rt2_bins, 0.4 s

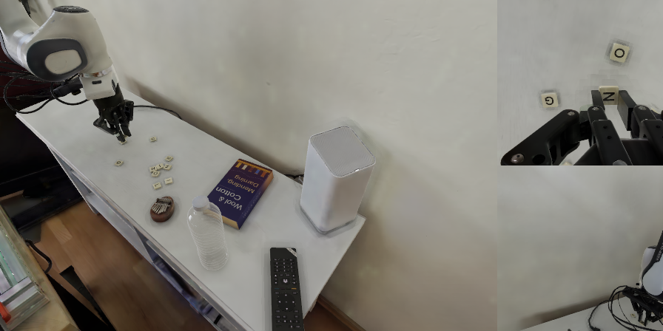R 415 121 56, 0 1 -100, 96 29 0, 18. Camera 164 -610 563, 53 48 -70, 65 -76 -3

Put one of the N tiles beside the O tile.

0 128 129 117 128 129 92 255
